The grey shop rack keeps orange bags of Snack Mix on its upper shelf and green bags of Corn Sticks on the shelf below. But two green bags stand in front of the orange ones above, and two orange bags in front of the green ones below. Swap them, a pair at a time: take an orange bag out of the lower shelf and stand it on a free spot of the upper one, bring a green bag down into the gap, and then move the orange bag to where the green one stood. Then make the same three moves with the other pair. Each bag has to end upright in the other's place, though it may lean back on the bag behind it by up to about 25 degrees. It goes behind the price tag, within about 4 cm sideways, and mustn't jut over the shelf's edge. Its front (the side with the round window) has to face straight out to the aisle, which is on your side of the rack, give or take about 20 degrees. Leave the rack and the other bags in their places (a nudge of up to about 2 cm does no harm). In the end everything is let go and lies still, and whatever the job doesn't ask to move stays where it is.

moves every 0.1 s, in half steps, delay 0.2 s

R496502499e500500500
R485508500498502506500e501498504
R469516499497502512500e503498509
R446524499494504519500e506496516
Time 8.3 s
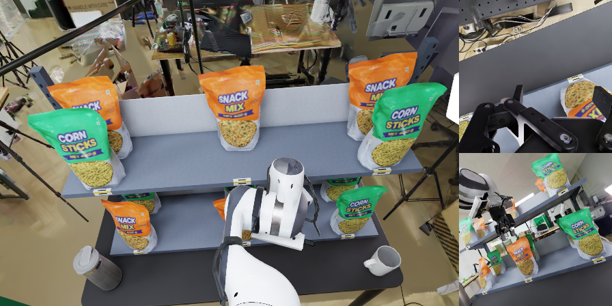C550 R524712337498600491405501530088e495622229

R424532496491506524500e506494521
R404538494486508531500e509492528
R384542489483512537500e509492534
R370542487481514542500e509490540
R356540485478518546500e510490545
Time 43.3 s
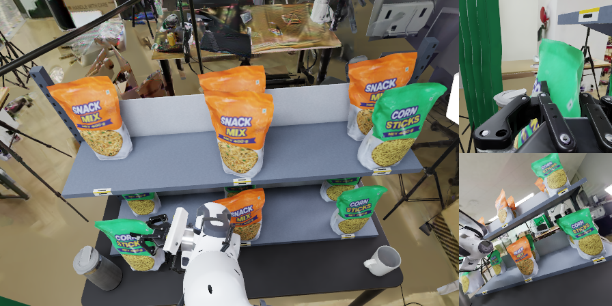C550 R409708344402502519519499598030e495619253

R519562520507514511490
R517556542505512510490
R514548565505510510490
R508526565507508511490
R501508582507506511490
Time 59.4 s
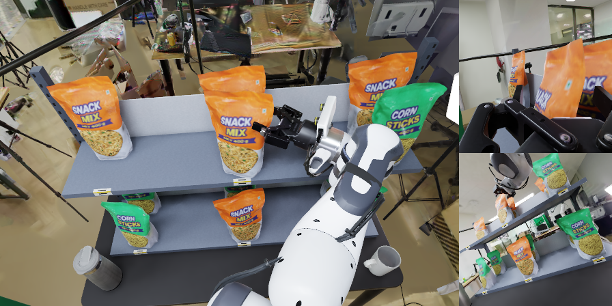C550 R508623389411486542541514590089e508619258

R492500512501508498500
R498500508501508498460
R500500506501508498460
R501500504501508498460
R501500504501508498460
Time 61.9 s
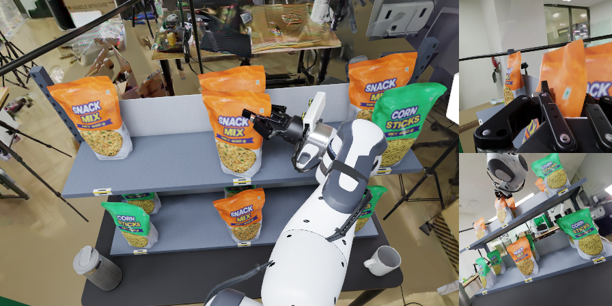C550 R503622392412486545543514589028e506619257

R507476498
R504488499
hold
R501506502
R501508502
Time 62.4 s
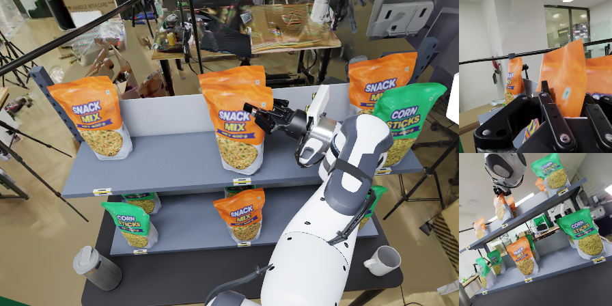C550 R504616392412486545543514589028e506619256

R501508502
R499508502
R499506502
R498506501
R498504501
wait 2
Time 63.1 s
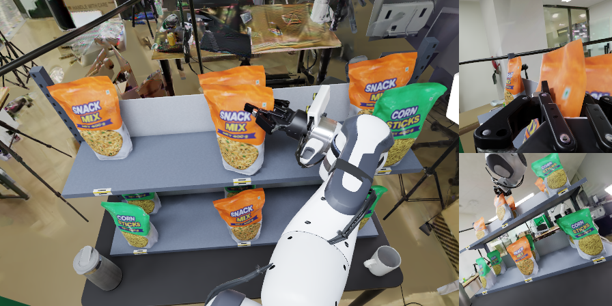C550 R504617392412486545544515589028e506619256

hold
hold
R475496493
R451492488502498499490
R424486482502496499490
R407482477
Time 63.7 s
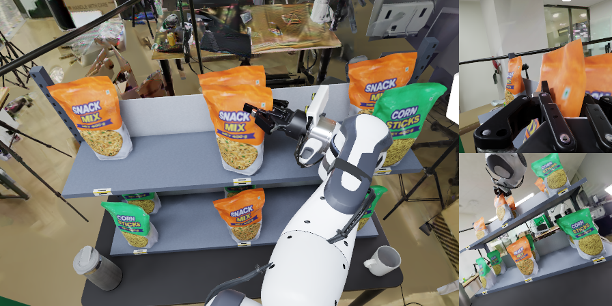C550 R503617392412486545543515589028e506619256

R407480477500498500490
R405480474
R407482475500500500490
R407482475499500502490
R431484480
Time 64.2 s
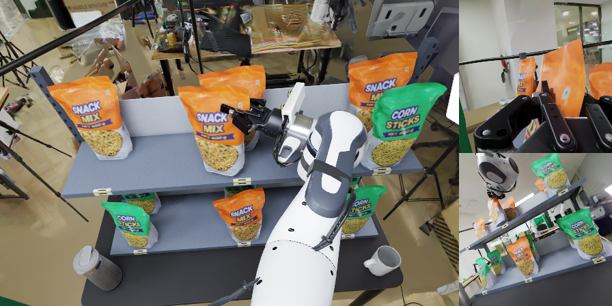C550 R487615389409487540538514592028e504619251

R430484483499500504490
R427482487
R414480487498500506490
R430480490498500506490
R426480489498498508490
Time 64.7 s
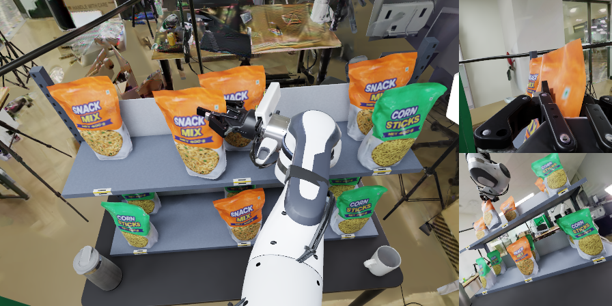C550 R472613385407488536534513593028e502619246

R425480492498498508490
R416480494498498508490
R432484497498500506490
R428484495498498506490
R426484497498498506490
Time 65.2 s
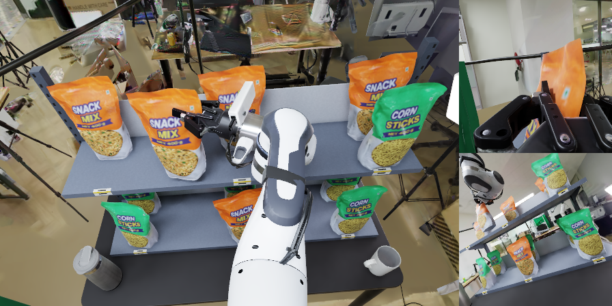C550 R456612383406487531529513595028e501619244

R415482498498496508490
R431484500498498506490
R428484504498498506490
R426486509498500506490
R414486514498498506490
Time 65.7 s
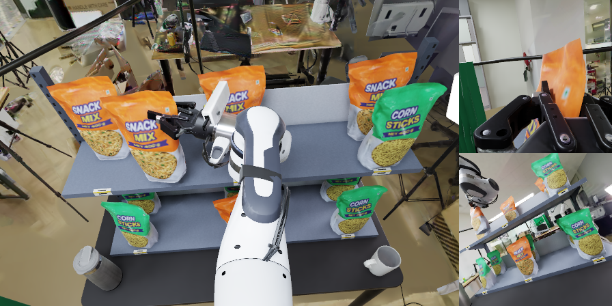C550 R441611381404487525523514596028e500619244

R432486517
R427488522499500504490
R426490526501500504490
R425488528501500504490
R416492529501500504490
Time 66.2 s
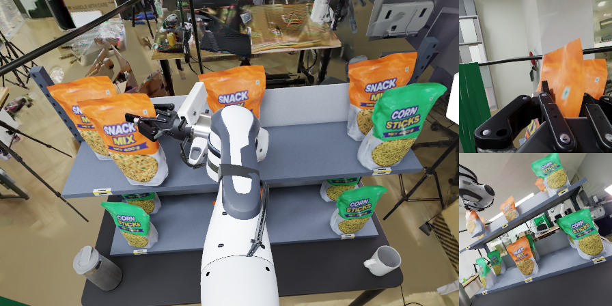C550 R427612379403487521519515597028e499619246

R411494534501500504490
R417494534503500505490
R414496537503500505490
R411496540503500505490
R419496541503502505490
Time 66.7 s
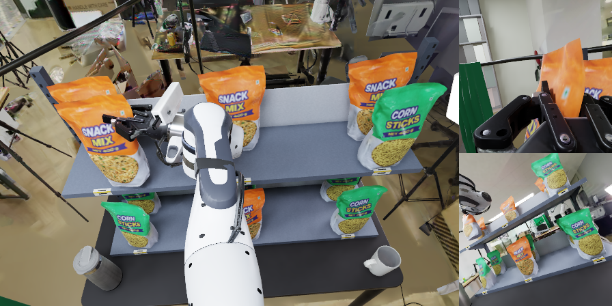C550 R412613380402487518516516597028e497619251

R413496539503502505490
R417496540503502505490
R422494537502502507490
R442492535502502507490
R466500532503504505490
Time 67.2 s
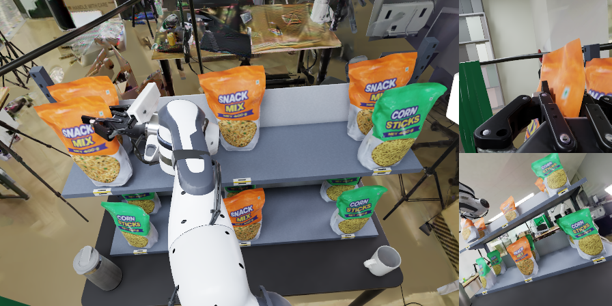C550 R397615383402487515513516598028e494619258

R485510529503506505490
R496506526503506505490
R498504520503506505490
R499504516503506505490
R500506515503506505490
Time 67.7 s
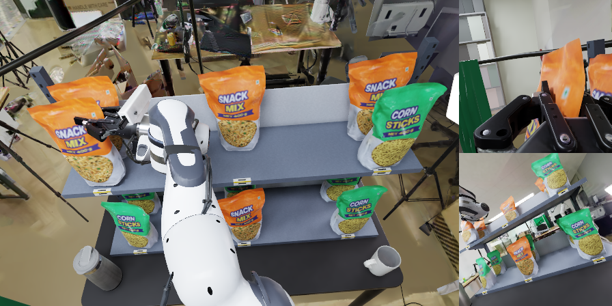C550 R391618385402487514512516598028e492620263

R500510513503506505490
R499508510501506504490
R503506509502506507490
R508504507502504507490
R513506506502504509490
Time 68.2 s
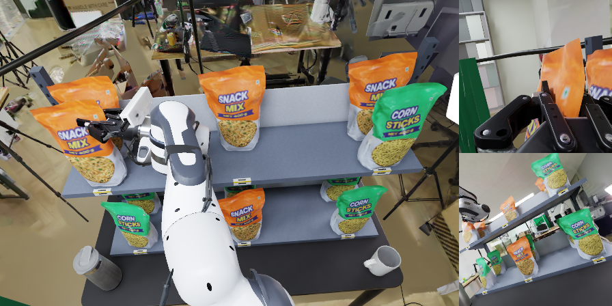C550 R391621386402486514512516598028e492620263

R515506505502504509490
R515502505502504509490
R514496502504502507490
R511494499505502506490
R511494499505502506490
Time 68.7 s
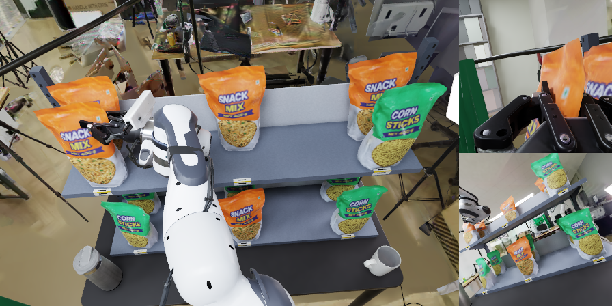C550 R392623387402485516513517598028e492620263

R510494501503502505490
R510494501503502505490
R509494498
R507494498
R505494497
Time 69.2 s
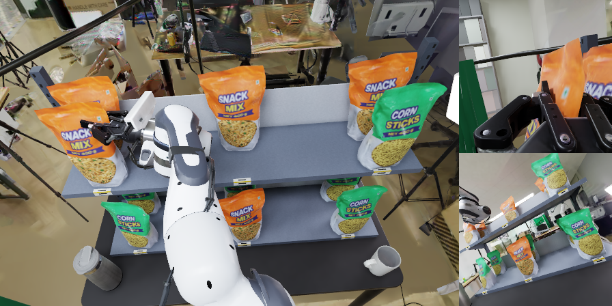C550 R392623387403484516514516598028e492620263

R503496497
R501496496
R499498496
hold
hold
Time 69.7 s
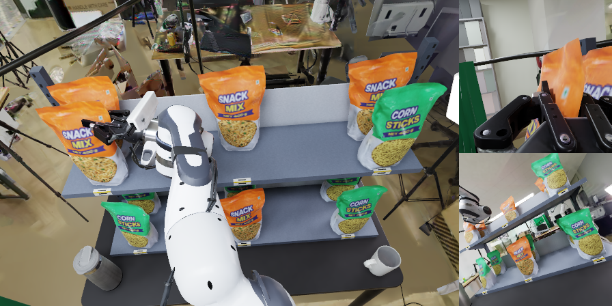C550 R393622387403482516514515598028e492620263

hold
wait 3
R499506502
R499512502
R499512502500500500538
R499508502500500500538
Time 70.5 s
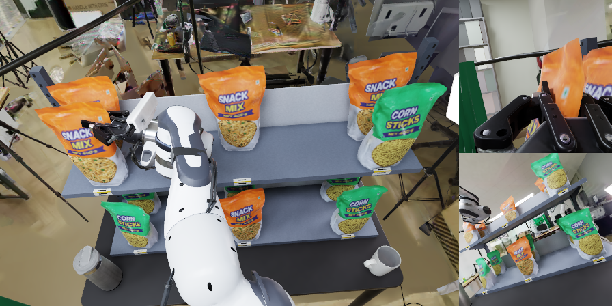C550 R393622386403482516514515598028e492620262

R498506501502500501538
R496510501501500498530
R496516501501500496522
R495520503501500496513
R497520503
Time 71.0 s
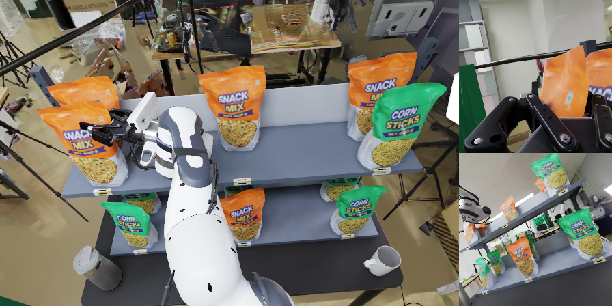C550 R393621386403481517514516598057e492619262

R497518503
R497516503
R497512503
R497508503
R497504503
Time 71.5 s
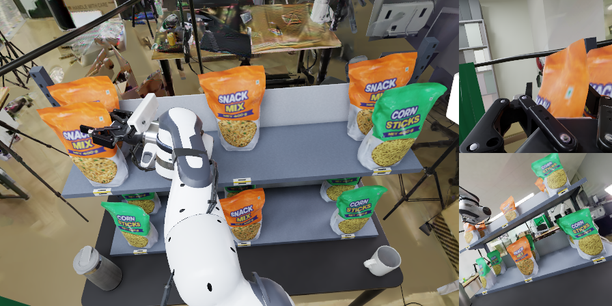C550 R393623386403481517514516598066e492619262

hold
hold
R524498497501500498523
R548498493500504500523
R578496490500506500521
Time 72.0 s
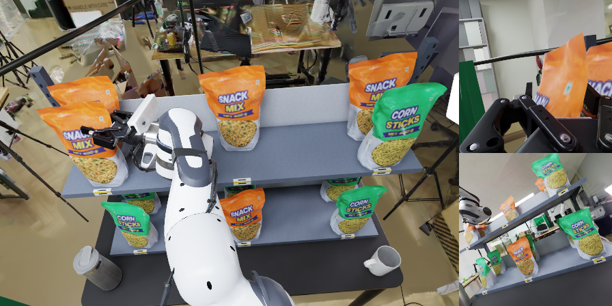C550 R393624386403482517514515598067e492619262

R598496479500506500512
R603496470500506500500
R596500445500504494500
R587504426500502487500
R572506419498500485500
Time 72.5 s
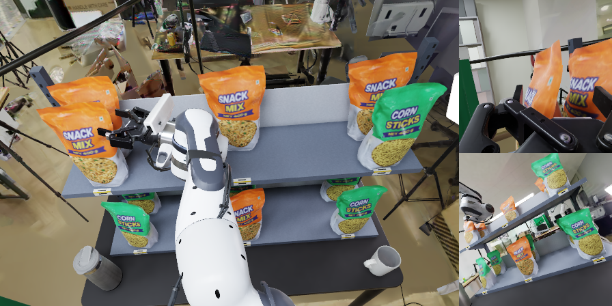C550 R406624388404483520518514597089e495619258

R554508403498498479500
R536514392498496472500
R523516394498494470500
R520516391499494468500
R518518391500496466500
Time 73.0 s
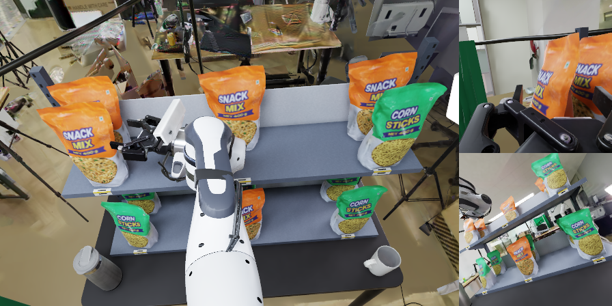C550 R415626376402496520519508598089e497619245

R517518399499496468500
R516524398500496466500
R514530396500494465500
R512530410501494469500
R509544415505490468500
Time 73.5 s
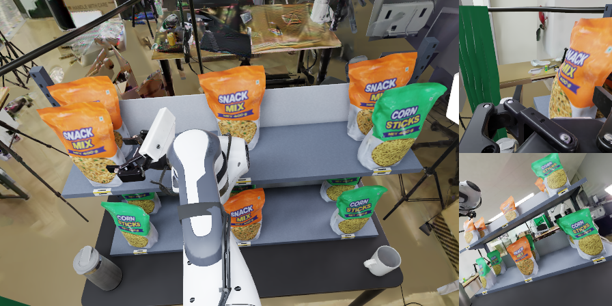C550 R416630359403518515516501599089e498621231

R507558421508486465500
R507548442505490475500
R502558452510486474500
R500568458516482474500
R500556466513484479500
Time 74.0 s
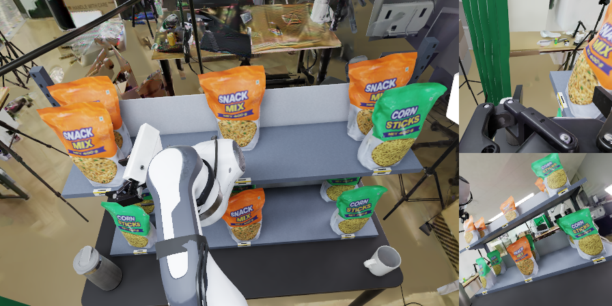C550 R416638346408538510508493599089e498624222

R500562466515480477500
R501568463518476474500
R504578459524470469500
R504582459524468468500
R506582460524466468500
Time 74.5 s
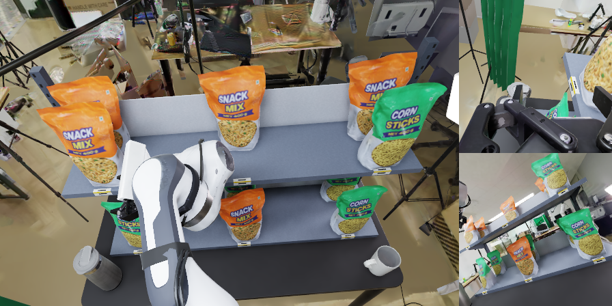C550 R415651341415552504493482598089e497624221

R508580461524464469500
R509578461524462469500
R511576462523462471500
R515572463521460471500
R517570463521460471500
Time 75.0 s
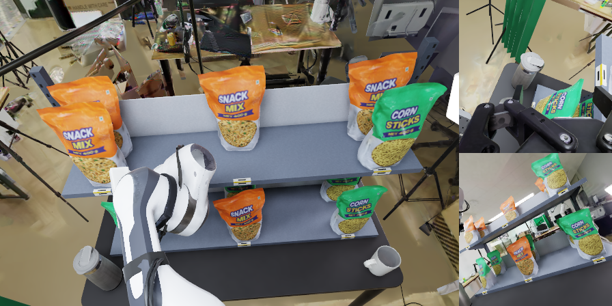C550 R416666335429570497468471590089e496625221

R518566466521458473500
R517564465521458473500
R518562466519456472500
R518560466519456472500
R520556468518454474500
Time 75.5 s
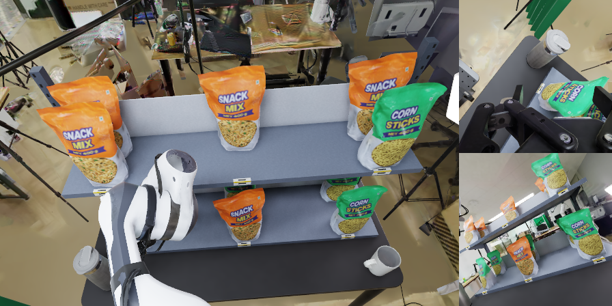C550 R419680330445584493441468575089e494625221

R521554471518454476500
R524550474516454475500
R524550476516454475500
R523548480516454475500
R523546480516454475500
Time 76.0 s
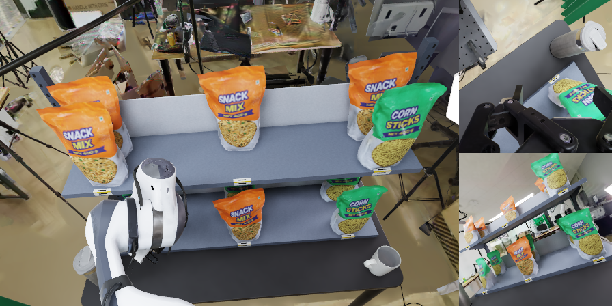C550 R423690326464593491419473552089e494625221

R524542484516452475500
R524538488518452476500
R515526492513466483500
R514522496512468487500
R513520500512470487500
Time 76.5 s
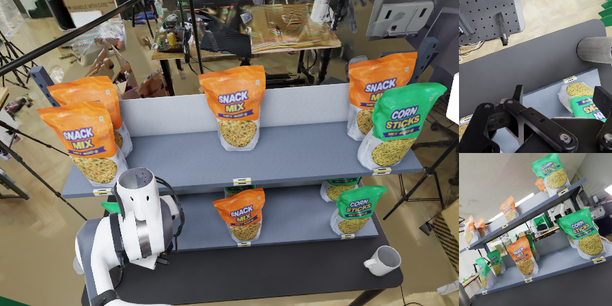C550 R428698323483598492404486524089e494625221

R512522501512470487500
R506516500509478492500
R504516499509480492500
R506516502509478492500
R508516502509476490500
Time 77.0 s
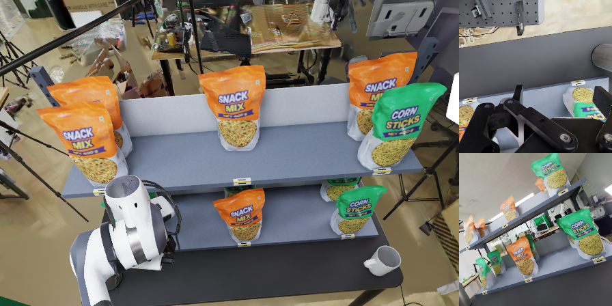C550 R431702322493600495401494508089e493625220

R508518500509476490500
R504514501508482494500
R500510500507488498500
R498506501506492500500
R498504501504494501500
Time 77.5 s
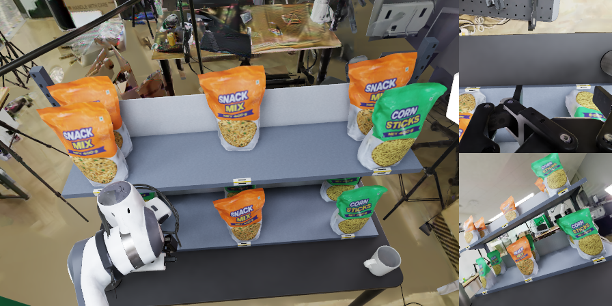C550 R433704322500600498400500497089e493625220

R498502501504496501500
hold
hold
hold
R504502499500496500500e505500497
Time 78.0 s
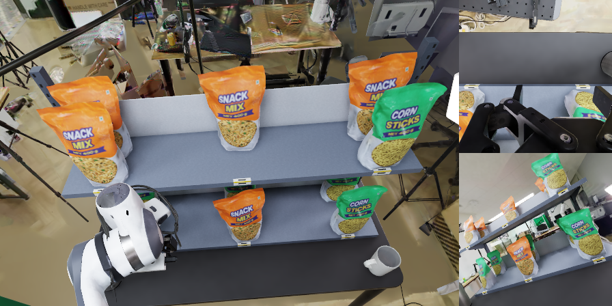C550 R433705322501600499400500494089e494625220

R513508498497492495500e506496508
R526520497493482488500e508490521
R539536495488472478500e511484541
R552550494482462470500e510476565
R564562494474454461500e505472587
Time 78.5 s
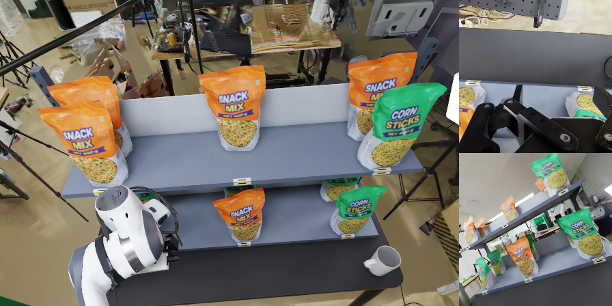C550 R435706322504600500401504488089e494625221

R578570496468444453500e500470606
R587572503462438445500e491470622
R595572511457432439500e481474634
R598570523455426434500e468482643
R598562535453424428500e456490648
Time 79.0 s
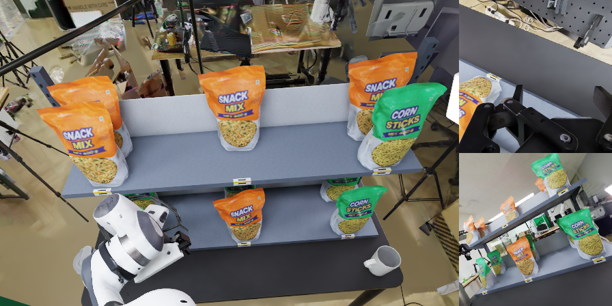C550 R449718322533594495415527454089e495621233

R594554549450422423500e441500649
R586544563451422419500e428512645
R571532577452424415500e415522640
R555522587455426414500e405532630
R536514596457430412500e398542618
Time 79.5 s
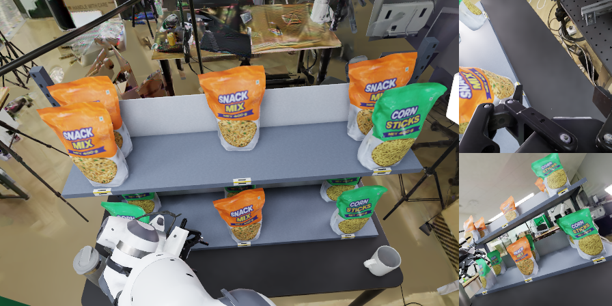C550 R468730330573568503469538413089e489620255

R517506599461434413500e396550605
R500500600467440415500e394556590
R484496595474446419500e397558574
R472494588478452425500e403560561
R465492575485460431500e412556549
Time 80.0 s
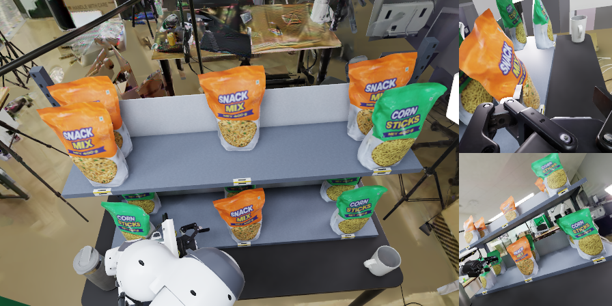C550 R475734346590528534531515406089e474625272

R463490562490468441500e426552539
R467490549495476453500e440544528
R477488537498486466500e456532520
R487486523502496480500e473522513
R494482515503502488500
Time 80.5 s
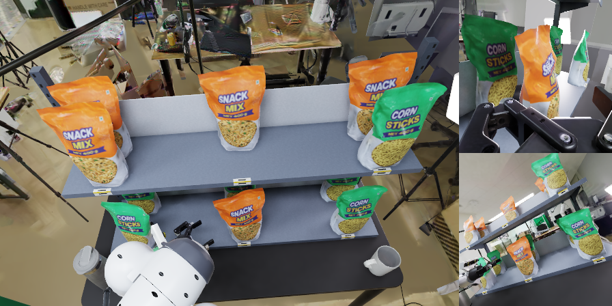C550 R469736357582501557557489418089e461633279

R499480512504504493500
R499480510504504493500
R502482509506504493500
R502482507506504493500
R500488506506504495500
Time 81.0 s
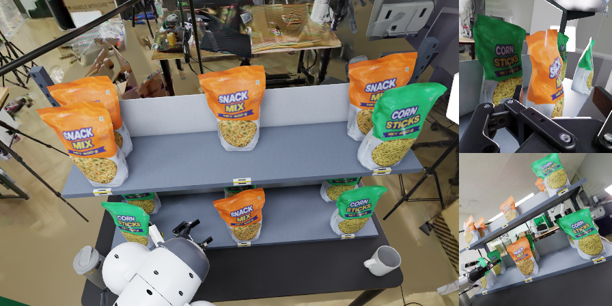C550 R468736359581498559558485420089e459635280

R499494504
hold
hold
hold
hold
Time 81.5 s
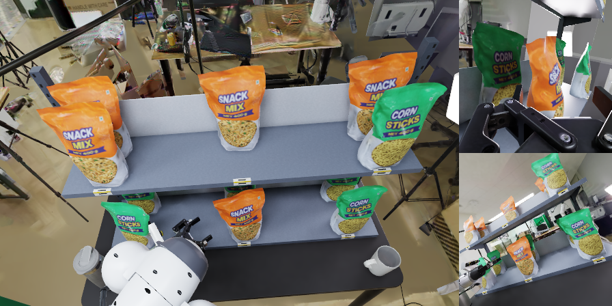C550 R468734360582494558557486419089e458636281

hold
hold
R505482518499510502500
R507464540499518502500
R516444567499528502500
R522434586497534503500
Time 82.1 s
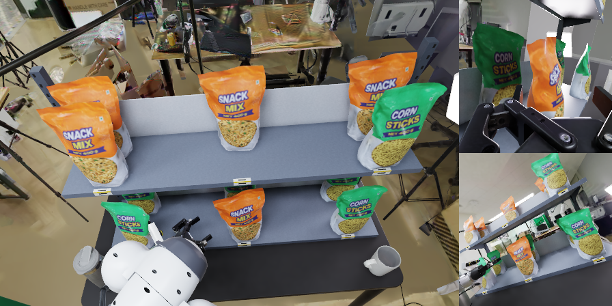C550 R468733361582494557556486418089e458636282

R548454579497530503500
R570478567497522503500
R579498549497514503500
R583510543498506501500
R583516545
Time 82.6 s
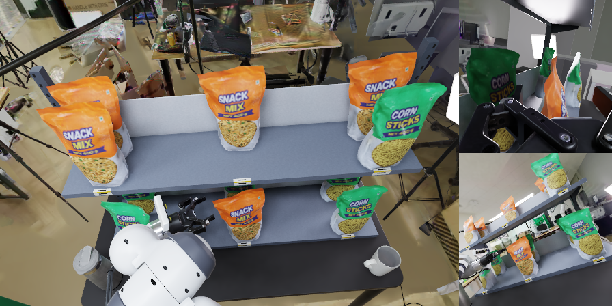C550 R474722374590493543542487410089e461636285

R583516545494496505500
R560518530494496505500
R537516517494496505500
R515514505496494507460
R504512501496494507460
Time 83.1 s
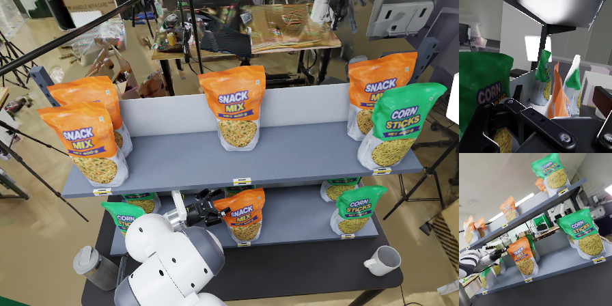C550 R488722381591492540539486409089e464636289

R505512497496494507460
R507510492496494507460
R510510486496494507460
R511510483496494507460
R509508484498494508460
